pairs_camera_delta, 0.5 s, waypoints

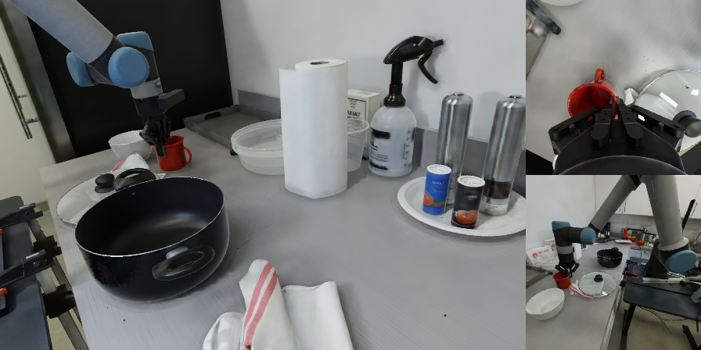R -280 -70 941, 10 88 46, -26 47 -84, 5. Camera 387, -10 -90 -43

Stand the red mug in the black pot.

position x=-8 y=-105 z=-63 rotation rx=+0.2 ry=+0.1 rz=-0.2 grip=-5
